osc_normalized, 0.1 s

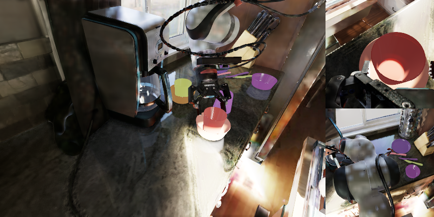R 425 78 74, -55 44 -71, 61 79 2, 88. Camera 263 537 442, 51 -61 -61, -75 -66 2

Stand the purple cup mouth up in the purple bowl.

[0.028, -0.026, 0.072, 0.000, 0.000, 0.000, -1.00]
